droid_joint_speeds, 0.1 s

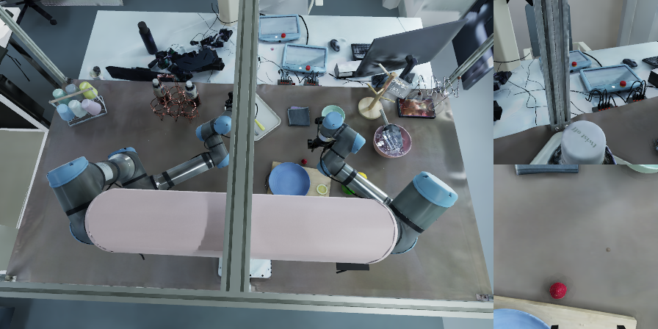R joints 52 -72 112 -99 123 48, 485 -360 180, -1 0 -100, -1 -100 0, 58. L joints -39 -140 -77 -131 -75 -46, 720 29 250, 78 -26 -57, -32 -95 0, 62. Camera -142 -28 1608, 35 2 -94, 3 -100 -1

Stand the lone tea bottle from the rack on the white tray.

[0.00, 0.00, 0.00, 0.00, 0.00, 0.00, 0.34, 0.05, -0.25, 0.43, -0.22, 0.01, 0.04, 0.74]
